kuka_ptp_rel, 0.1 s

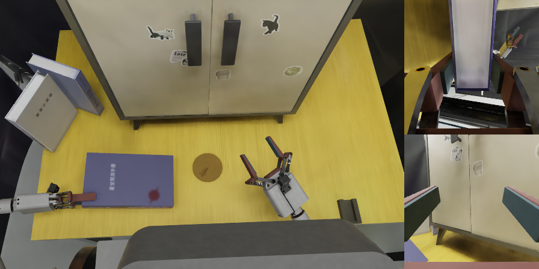R joints 69 -82 -102 -92 -24 -45 30, 342 -116 268, 78 51 36, 56 -83 -3, 77. L joints -78 -85 55 -89 -82 117 17, 260 349 86, 11 -97 -23, 1 -23 97, 37. Camera 50 29 1076, 38 -1 -93, -3 -100 0

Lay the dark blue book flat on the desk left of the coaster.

R: GRIP(78.2)
L: PTP_REL {A1 -0.65, A2 0.65, A3 0.31, A4 3.51, A5 -0.30, A6 -0.09, A7 1.76}
L: GRIP(0.0)
